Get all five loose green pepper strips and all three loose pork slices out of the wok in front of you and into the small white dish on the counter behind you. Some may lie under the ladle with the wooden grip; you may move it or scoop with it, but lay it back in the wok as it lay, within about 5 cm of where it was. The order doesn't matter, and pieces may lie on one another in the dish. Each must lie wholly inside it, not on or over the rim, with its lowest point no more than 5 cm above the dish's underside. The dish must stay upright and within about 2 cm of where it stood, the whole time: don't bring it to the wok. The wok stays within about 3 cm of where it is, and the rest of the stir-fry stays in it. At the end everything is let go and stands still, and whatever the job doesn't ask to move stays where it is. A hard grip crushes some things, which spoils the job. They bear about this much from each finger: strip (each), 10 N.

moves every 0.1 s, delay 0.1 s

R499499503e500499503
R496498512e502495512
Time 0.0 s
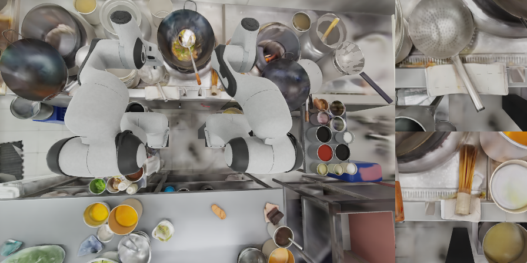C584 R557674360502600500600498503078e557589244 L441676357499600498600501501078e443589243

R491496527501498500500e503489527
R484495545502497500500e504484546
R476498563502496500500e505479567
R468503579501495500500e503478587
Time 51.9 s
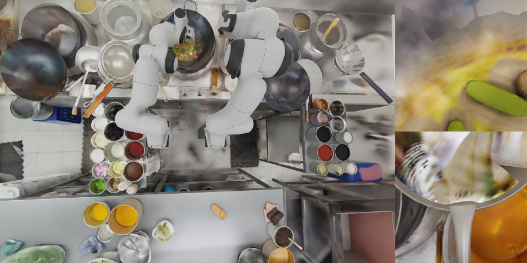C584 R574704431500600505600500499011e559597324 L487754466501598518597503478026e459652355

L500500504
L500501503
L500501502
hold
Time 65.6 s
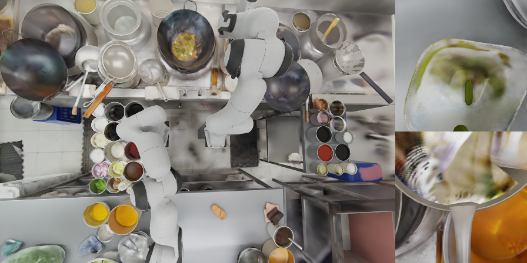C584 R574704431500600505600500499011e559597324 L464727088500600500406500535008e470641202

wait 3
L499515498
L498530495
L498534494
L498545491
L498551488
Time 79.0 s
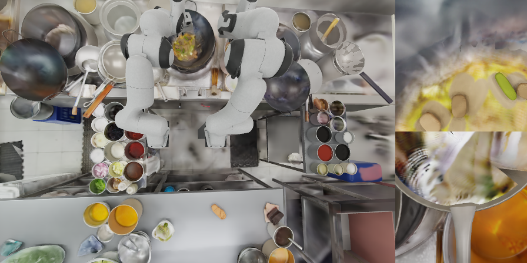C584 R574704431500600505600500499011e559597324 L482733459500599510594497535035e457633350

L500541500500505501500
L501536501500505501500
L501532503500505501500
L501525506501505501500
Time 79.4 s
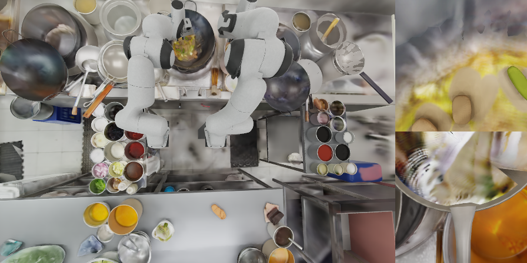C584 R574704431500600505600500499011e559597324 L482745458499600510594497533035e457638351

L501520507501505501500
L500518506501505501500
L500515506500504501500
L500513505500504501500
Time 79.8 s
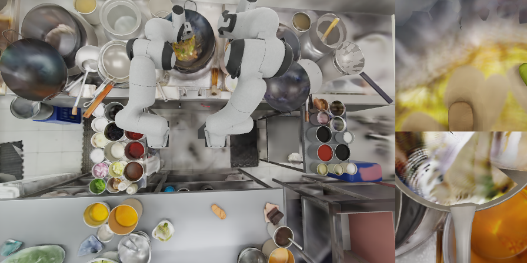C584 R574704431500600505600500499011e559597324 L482750458499600510595498532035e457642353

L500511505500504501500
L500509505501504501500
L500509504501504500500
L500509504501504500500
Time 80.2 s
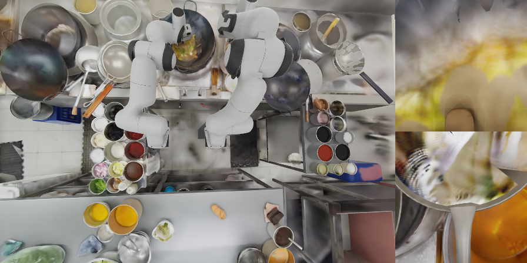C584 R574704431500600505600500499011e559597324 L482754459499599510595498531035e458645354

L499506503500504501500
L499503503500503501500
L499501503500503501500
L499500503500503501500
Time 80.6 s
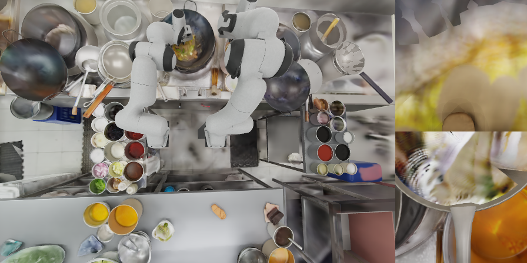C584 R574704431500600505600500499011e559597324 L482755459499599510595497531035e458647354

L499500503500503501500
L499500502500503501500
hold
hold
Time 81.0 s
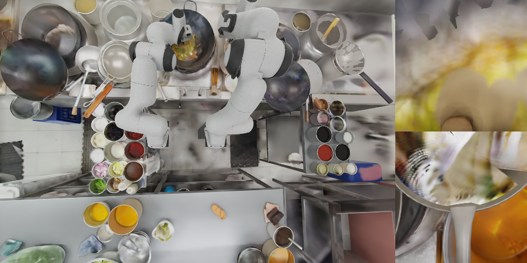C584 R574704431500600505600500499011e559597324 L482755460499599511596498529035e458647354

hold
L499500500499500500478
L499500500499500500478
L499500499499500500492
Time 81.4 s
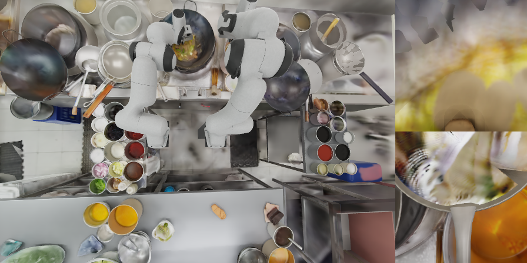C584 R574704431500600505600500499011e559597324 L482755460499599511596498528013e458648354

hold
hold
hold
L499484497
L499467496
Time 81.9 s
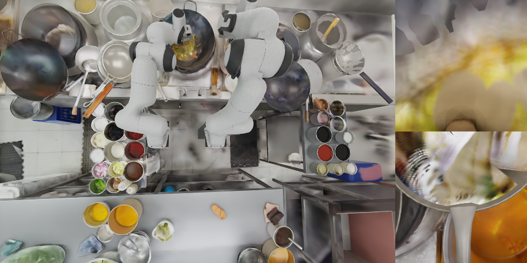C584 R574704431500600505600500499011e559597324 L482755460499599510596498528013e458647354

L499451495
L499438494
L499432490
L499432487
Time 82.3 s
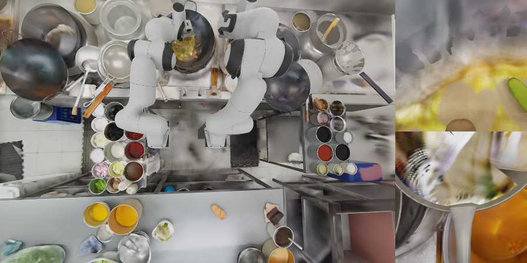C584 R574704431500600505600500499011e559597324 L482743462499599512596498528013e457641353

L499451484
L499470484
L500487484
L500496485
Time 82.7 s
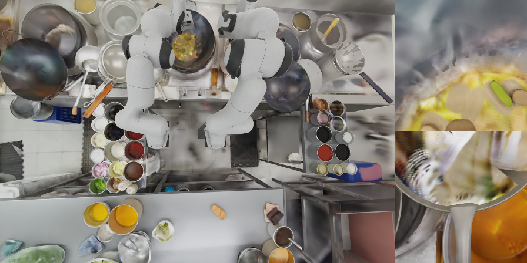C584 R574704431500600505600500499011e559597324 L482731462498599512596499528013e457634350

L501498487
L501496489
L501494491
L500495492
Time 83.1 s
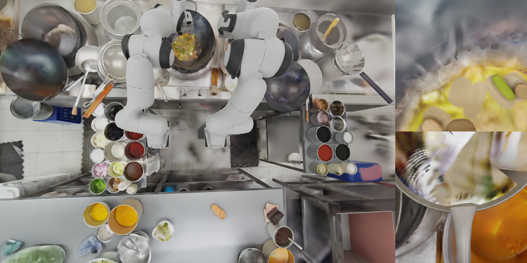C584 R574704431500600505600500499011e559597324 L482731460498599510596499528013e457632349

L500498495
L500501497
L500503500
L501503501
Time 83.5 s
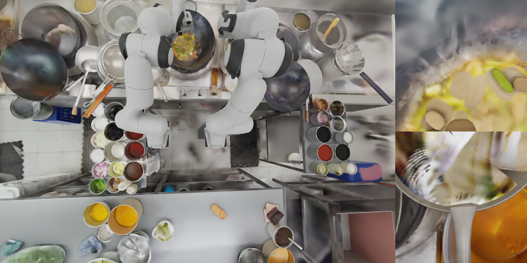C584 R574704431500600505600500499011e559597324 L482730458499600510596498528013e456629348

L501502502
L501501503
L501501503
L501501503
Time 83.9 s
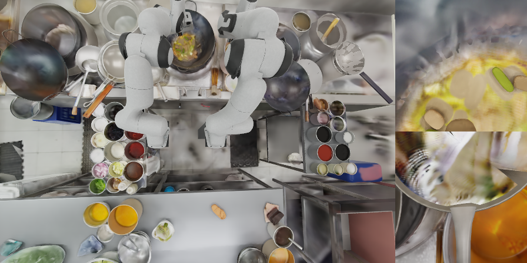C584 R574704431500600505600500499011e559597324 L482730458499599510596498528013e455629348

L501501503
L501501503
L501501503
L491498504501499501500e499500500
L465488507501498505500e494493498
L423472508501495510500e485481493
L372450506501491516500e476467485
L390454500500492514500e479468485
L359436484498489516500e473455476
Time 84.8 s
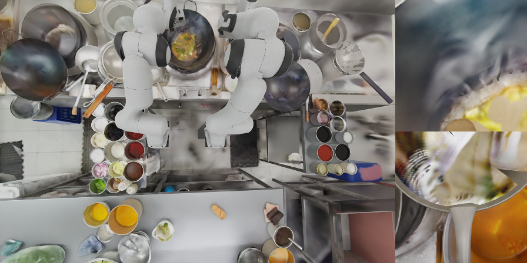C584 R574704431500600505600500499011e559597324 L456722463490599513594505535013e451625347

L404453479497492512500e483463479
L365435461496487516500e477453468
L403451463496490512500e484463474
L355429438495484515500e476451460
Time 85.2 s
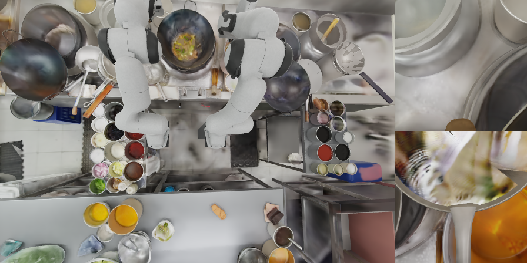C584 R574704431500600505600500499011e559597324 L419706459477597511588516545013e443616342

L395446446495488511500e483461467
L351425411494481512500e475451451
L396444427495485508500e483461460
L361427385494478508500e477453443
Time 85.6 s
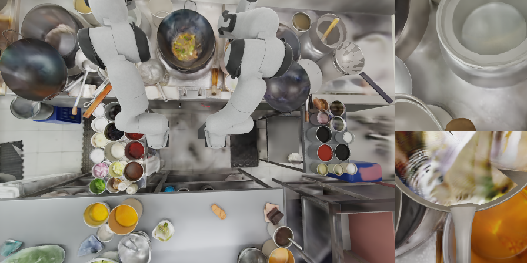C584 R574704431500600505600500499011e559597324 L378688443465594504577527558013e436606333

L406448408495484505500e485464454
L380437362494477503500e480457435
L421456393496483501500e487468448
L404451345495476498500e484464430
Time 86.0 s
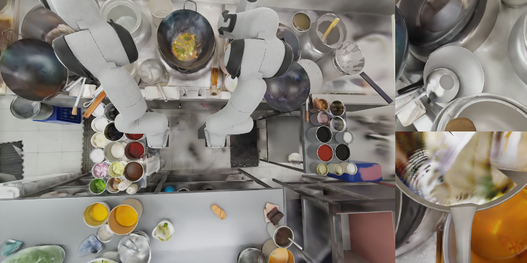C584 R574704431500600505600500499011e559597324 L346672417461592494565532569013e430598322

L439467383497483498500e490473445
L431468338497477494500e489471427
L460481381498483494500e494478442
L459487341499478490500e493478426
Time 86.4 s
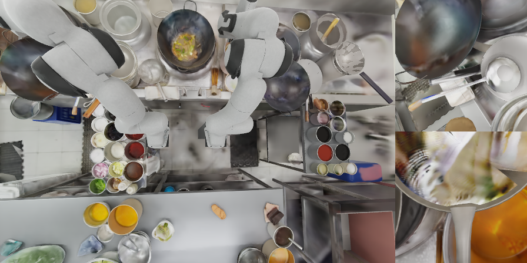C584 R574704431500600505600500499011e559597324 L320660377465592484549532581013e426590306

L480493386500485492500e497484442
L483501353501481489500e499486428
L496502396501487491500e502490445
L502512372502484488500e503492433
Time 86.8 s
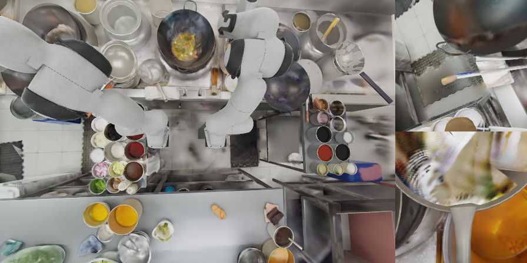C584 R574704431500600505600500499011e559597324 L309658338477595479535528589013e423586291

L512521364504483485500e505495426
L516521395503487488500e504497439
L523528400506488486500e505500435
L528528423506490488500e506502442
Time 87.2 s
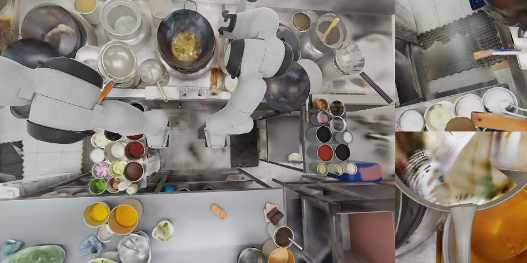C584 R574704431500600505600500499011e559597324 L308663298493598481521520596013e424585275

L525523444504493490500e505503454
L519515467503496493500e504503467
L513508485501498496500
L508503494
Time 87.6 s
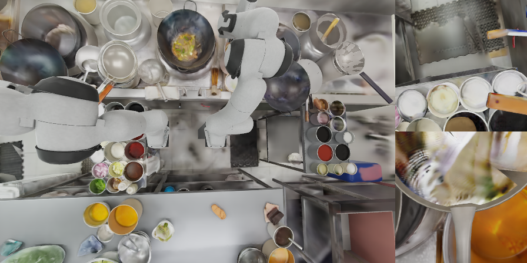C584 R574704431500600505600500499011e559597324 L313668284501599487517513598013e425585265

L506502496497500498500
L506502496497500498500
L506502496497500498500
L504501497
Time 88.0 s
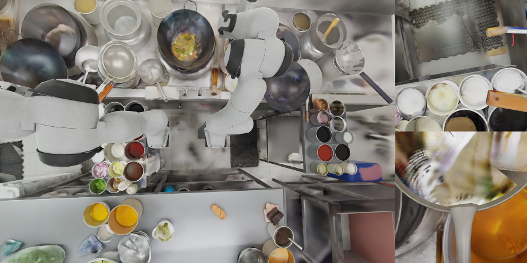C584 R574704431500600505600500499011e559597324 L314669284502599485518514597013e425585263

L503501498
L502500499
hold
hold
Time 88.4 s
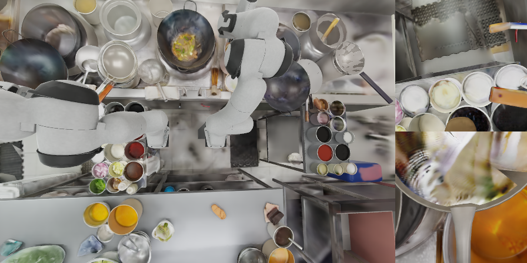C584 R574704431500600505600500499011e559597324 L315669283503599484517515597013e425585263

L497497493501498501500e501501495
L488489473503495504500e502502488
L477477440506490507500e504504475
L467463397510484511500e508508460
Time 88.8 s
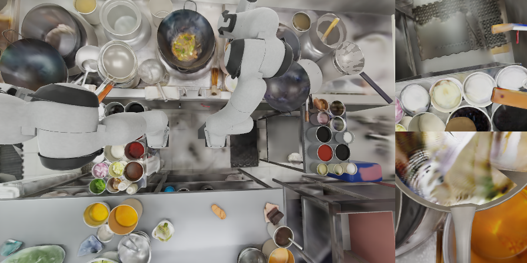C584 R574704431500600505600500499011e559597324 L313668278503599485513514598013e426586258

L466454350513478515500e514514444
L476463379511484513500e513512453
L489467351512481515500e518518443
L494478403508488511500e513513461
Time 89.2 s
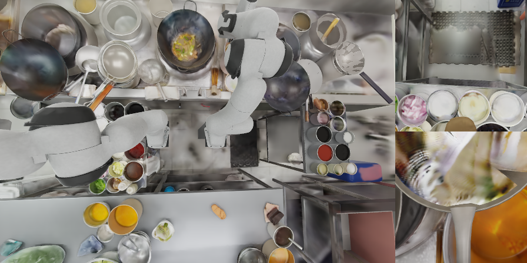C584 R574704431500600505600500499011e559597324 L307659237494600495489505599013e429589246

L508480359508482513500e518519455
L506483398505488510500e513514470
L531489343505480512500e522522458
L525490384503486511500e518517469
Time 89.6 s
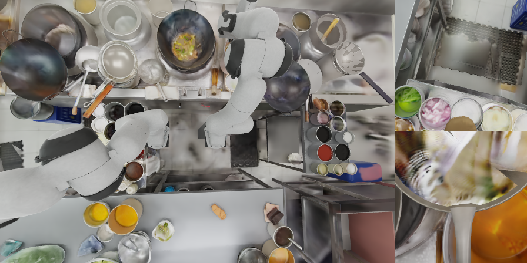C584 R574704431500600505600500499011e559597324 L312658200488599500470496595013e434595233

L559504335503478512500e528528457
L545501381502485510500e522522468
L585520341502477509500e531533459
L563511386501484508500e523525471
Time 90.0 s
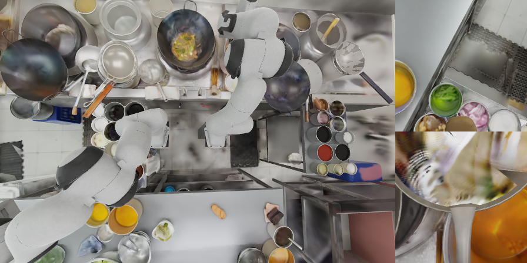C584 R574704431500600505600500499011e559597324 L331665158483599501449491586013e441602223

L607532355500477506500e533536465
L578518396499484506500e525527476
L625540375498478504500e534538472
L591523410497485504500e526527481
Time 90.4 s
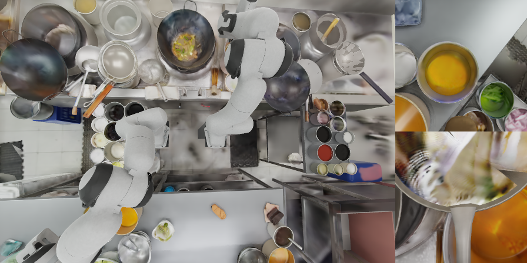C584 R574704431500600505600500499011e559597324 L362681124484599501431488572013e449612213

L636544398497480501500e534537479
L598524427496487502500e525526486
L638542422496482498500e531535485
L598521443495488500500e523524491
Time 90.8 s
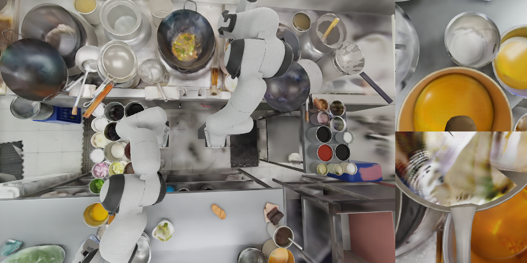C584 R574704431500600505600500499011e559597324 L398701104488599502419489557013e458623207

L631536443496485497500e528532491
L593515457495490499500e520521495
L618526460495488496500e525527495
L626528467495488494500e527528497
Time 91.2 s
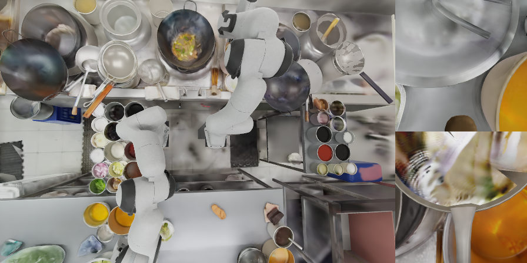C584 R574704431500600505600500499011e559597324 L431719095494600504411493545013e465632204

L598513471494491496500e520520499
L590509476494493497500e520518500
L564495478493495499500e513511501
L542483477492498499500e507504502
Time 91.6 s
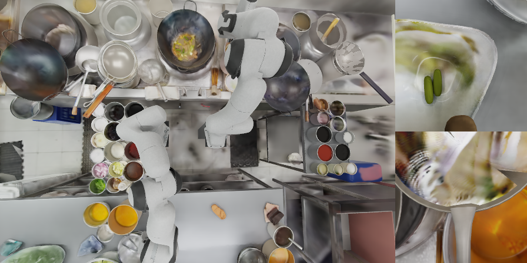C584 R574704431500600505600500499011e559597324 L459734095500600507406498535013e470639203

L525473477492500500500
L515467477491501501500
L513465477491501501500
L513466478492501501500
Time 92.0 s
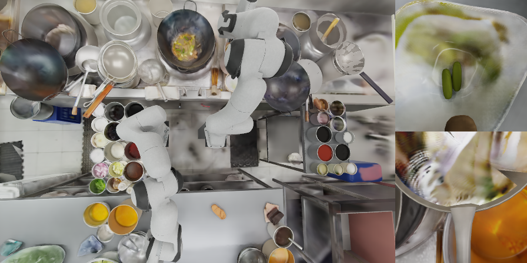C584 R574704431500600505600500499011e559597324 L462735094501600507406499534013e471641203

L513466478492501501500
L512469482493501501500
L507477490495500501500
L503487497
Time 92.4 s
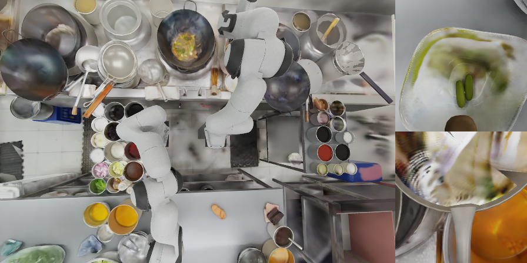C584 R574704431500600505600500499011e559597324 L465729089501600501406501535013e471641203

L500496502
L499502505
L498504505
L497504505
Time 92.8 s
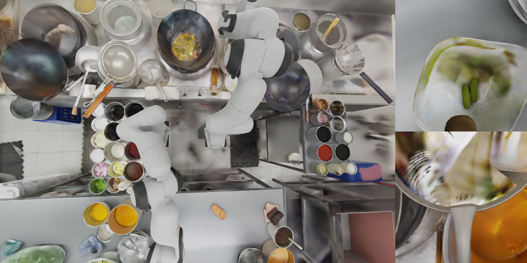C584 R574704431500600505600500499011e559597324 L466726088501600499406502535013e471640203

L498502503
L498500502
hold
L500498501
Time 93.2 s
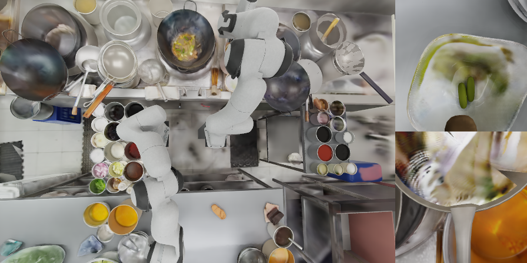C584 R574704431500600505600500499011e559597324 L465728089500600500406500535013e472640203

hold
hold
hold
hold
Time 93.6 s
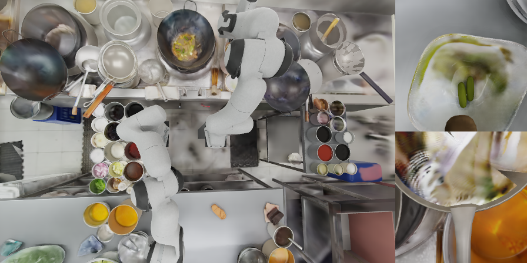C584 R574704431500600505600500499011e559597324 L465727089500600500406500535013e472639204

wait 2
L500515497
L499530495
L499534494
L499546492
L498552489
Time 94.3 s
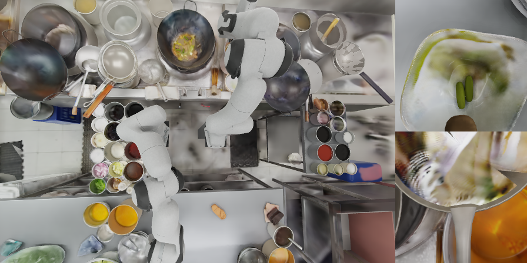C584 R574704431500600505600500499011e559597324 L464733090499600500406499535013e472642203

L499546487
L500548486
L501550486
L503544486499501497500
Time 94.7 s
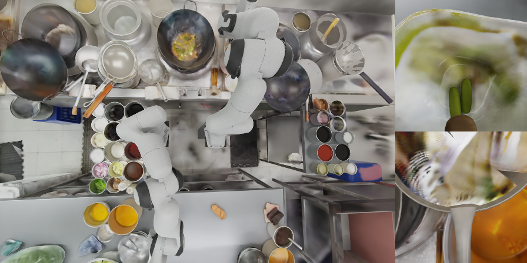C584 R574704431500600505600500499011e559597324 L463745090497600501406497534013e471649201

L504535487499501497500
L504526488499501497500
L505516488498502496519
L505511489498502496519
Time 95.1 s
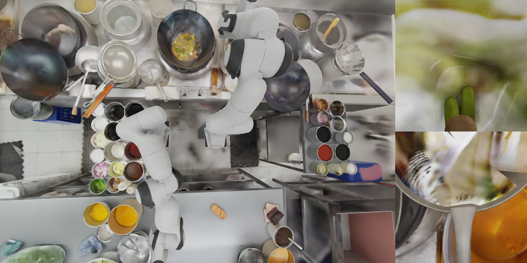C584 R574704431500600505600500499011e559597324 L463752089496600501406496534022e470655199

L504508490498502496511
L504508491499502496500
L503509491499501496500
L503509492499501496500
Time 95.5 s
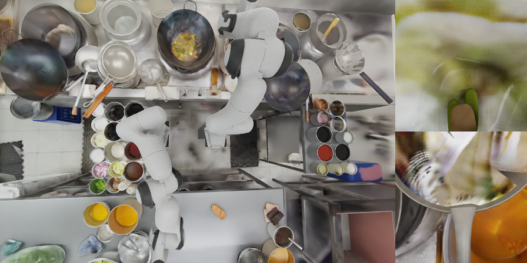C584 R574704431500600505600500499011e559597324 L463752089497600501406497534033e470656199

L503508492499501496500
L503504493
L505481494
L505459496e508479505
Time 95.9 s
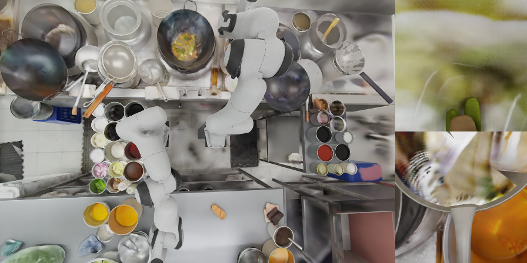C584 R574704431500600505600500499011e559597324 L463755087500600500407500536033e468658199

L506442501e513464509
L504430508
L505425514502499500492
L504425520503499500492
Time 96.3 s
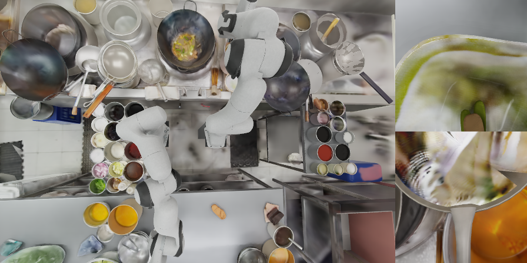C584 R574704431500600505600500499011e559597324 L464743084500600497407501536030e469654199

L501446523504499500500
L499466523504499501505
L496484522504499501500
L494494520504498502500
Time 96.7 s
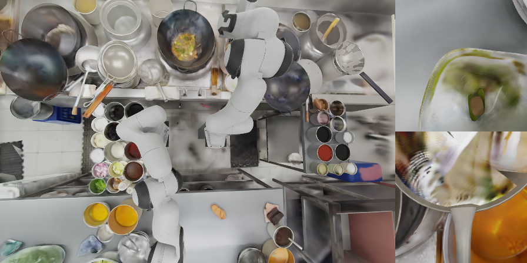C584 R574704431500600505600500499011e559597324 L466728084502600497407503537025e471645202

L494496519504498502500
L495494517503497502500
L496494515503498502500
L495496514503500502500
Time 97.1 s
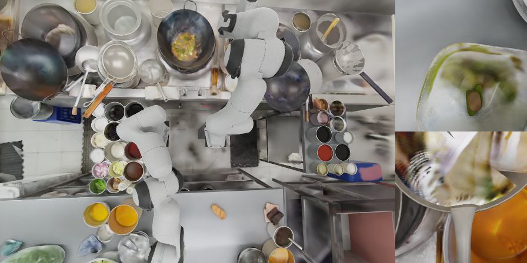C584 R574704431500600505600500499011e559597324 L467727086501600498406502534025e472642203

L493502512503501501500
L491506509
L492508505
L495506501
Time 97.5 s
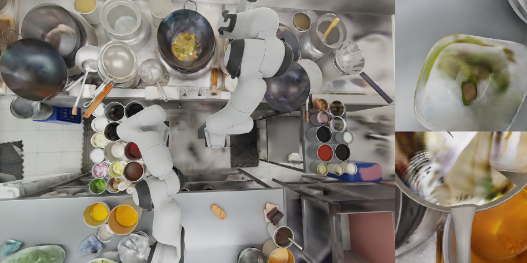C584 R574704431500600505600500499011e559597324 L465726090500600500406500535025e473640204

L499503498
L502500496
L502500495
L502500495
L502500495
L502500496
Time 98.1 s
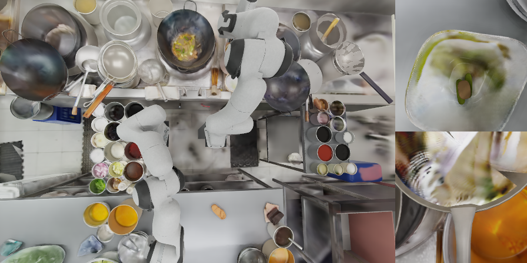C584 R574704431500600505600500499011e559597324 L465727090500600501406500535025e473640204

L501501496
L500502497
L500503498
L499503498
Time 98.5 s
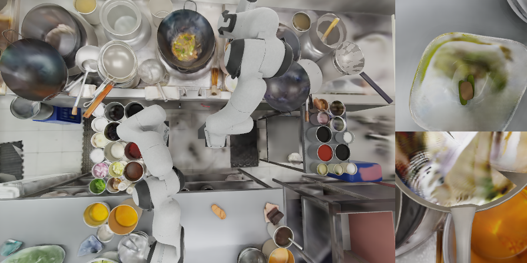C584 R574704431500600505600500499011e559597324 L465726089500600500406500535025e473640204

L499503498
L499503498
L500502499
hold
hold
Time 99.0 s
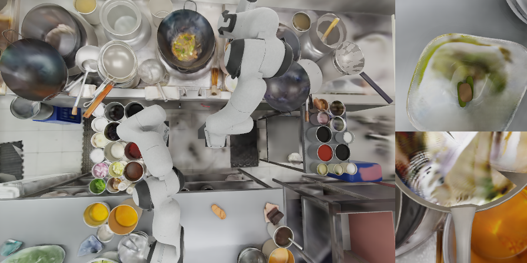C584 R574704431500600505600500499011e559597324 L465727089500600500406500535025e473640204

hold
hold
hold
hold
hold
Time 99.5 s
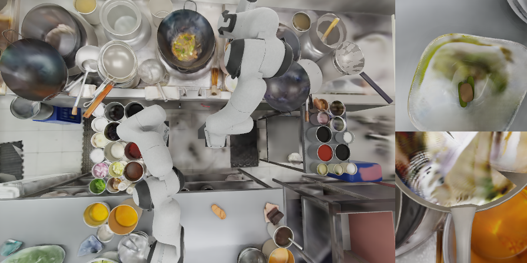C584 R574704431500600505600500499011e559597324 L465727089500600500406500535025e473640204

L490495499499500501500e498497500
L464481498498502503500e493489501
L422459498497503506500e484478502
L372432505496506510500e475463505
L392440509497504507500e479465506
L364422528498506507500e473452512
